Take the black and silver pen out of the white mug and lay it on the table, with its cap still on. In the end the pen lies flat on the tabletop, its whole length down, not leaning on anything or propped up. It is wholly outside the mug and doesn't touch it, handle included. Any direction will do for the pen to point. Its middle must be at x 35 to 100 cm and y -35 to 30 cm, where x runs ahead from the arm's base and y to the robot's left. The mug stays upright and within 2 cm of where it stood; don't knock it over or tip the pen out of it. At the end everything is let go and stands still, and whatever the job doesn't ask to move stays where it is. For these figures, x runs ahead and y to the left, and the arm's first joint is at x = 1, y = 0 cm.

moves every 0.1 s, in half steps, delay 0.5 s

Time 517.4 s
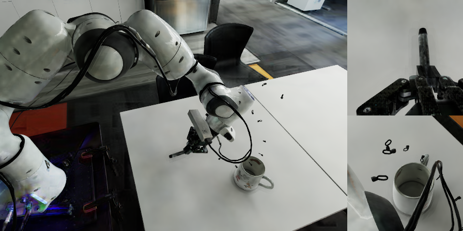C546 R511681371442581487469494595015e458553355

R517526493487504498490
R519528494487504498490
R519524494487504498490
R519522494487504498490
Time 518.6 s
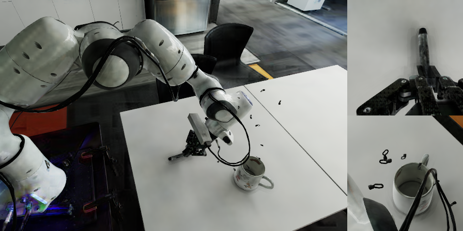C546 R511685371441579486470495595015e459557356

R504504498
R501504498
hold
hold
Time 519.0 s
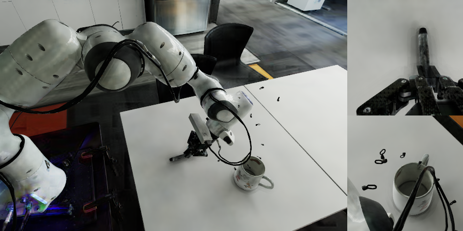C546 R512686370442579483471499596015e460559356

hold
R500502500500498500521
R500502500500500500521
R500502500500500500521
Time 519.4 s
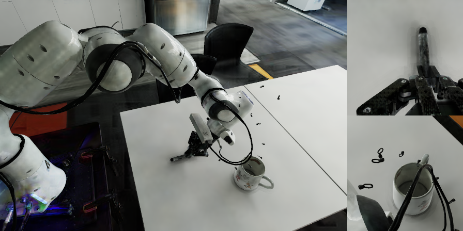C546 R513687370442579483471500596015e460560356

R500500500500500500513
R502494501
R500492503
R500492503
R499492502
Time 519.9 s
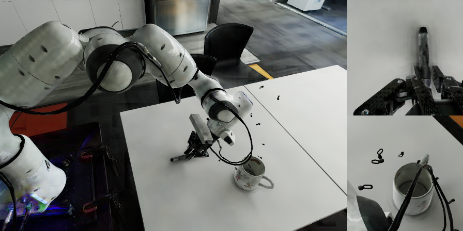C546 R513688370442579482471500596032e460560356

R499494502
R497494500
R497494500
R497494500
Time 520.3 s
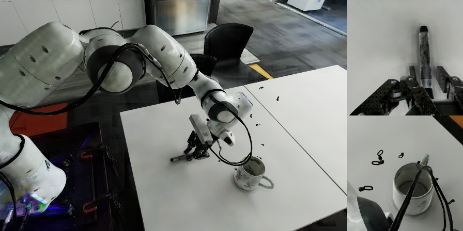C546 R513688370442579482471500596036e460561356

R498482499
R498470499
R498438499502500501507
R494410498500500503507
R491388496500500503510
R486378492499500502505
R483396490499500502506
R478420489
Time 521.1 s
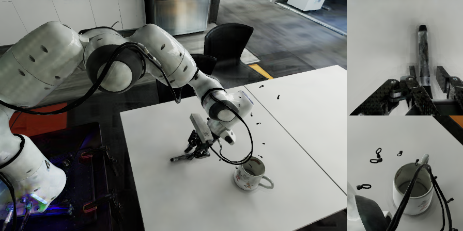C546 R514686371442580482471500596037e460560356

R477454488
R477478488
R478492487
R479496488
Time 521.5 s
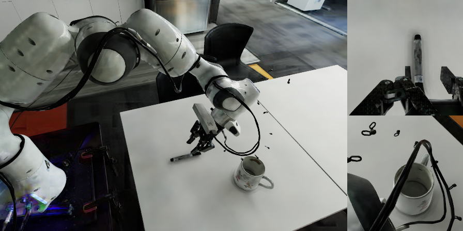C546 R516672372443580483471499596048e458553355

R484496488
R485494490
R489494492
R491492496
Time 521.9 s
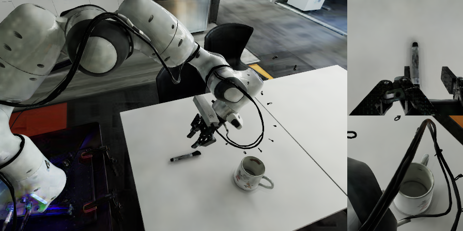C546 R515665372443581484471499596050e455547354

R494494498
R496496499
hold
hold
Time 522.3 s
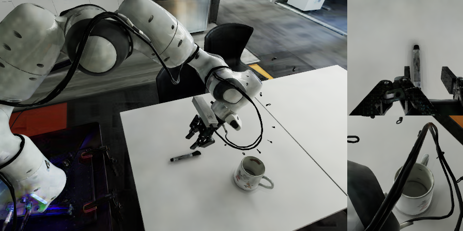C546 R514665371442580483471499596050e455547354

hold
hold
hold
hold
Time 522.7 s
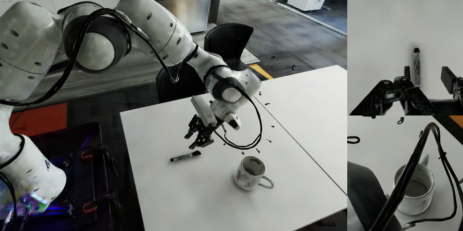C546 R513664370442580483471500596050e455546354

hold
hold
hold
hold
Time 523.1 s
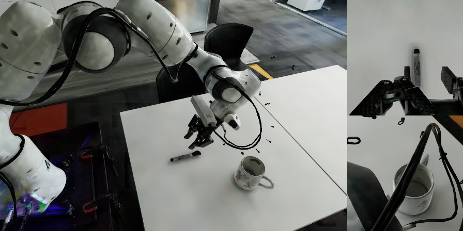C546 R513664370442579483471500596050e454546354

hold
hold
hold
hold
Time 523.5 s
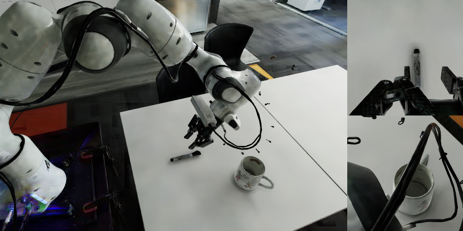C546 R513664370442579483471500596050e454546354

hold
hold
hold
hold
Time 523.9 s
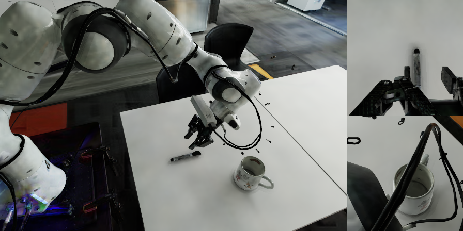C546 R513664370442579483471500596050e454546354

done
